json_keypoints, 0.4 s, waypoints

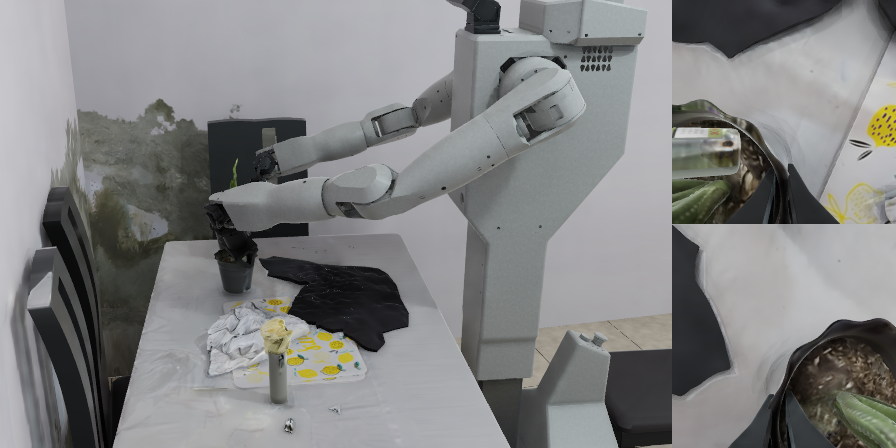R 663 -414 92, 25 47 -84, 97 -7 25, 7. L 663 -145 96, -29 -40 -87, -48 85 -22, 8. Camera 619 1800 914, -9 -93 -34, -100 10 0
{"right": {"points": [633.0, -470.4, 193.6, 649.9, -412.6, 88.9, 676.5, -414.6, 95.7]}, "left": {"points": [697.7, -97.1, 200.2, 656.1, -132.9, 92.6, 669.5, -156.3, 98.8]}}

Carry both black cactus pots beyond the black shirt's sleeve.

{"right": {"points": [633.0, -470.6, 193.6, 653.6, -413.1, 89.9, 672.9, -414.5, 94.8]}, "left": {"points": [703.1, -104.5, 191.9, 664.5, -146.4, 85.8, 674.1, -163.2, 90.8]}}
